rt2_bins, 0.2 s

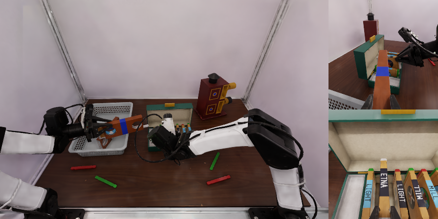R 321 -6 108, 90 6 -44, 7 -100 0, 12. L 297 244 192, 35 -93 -7, -94 -35 0, 21. Camera -176 10 659, 77 0 -63, 0 -100 0

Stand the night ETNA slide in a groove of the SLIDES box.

0 129 128 125 128 128 128 255 128 128 128 128 128 128 255
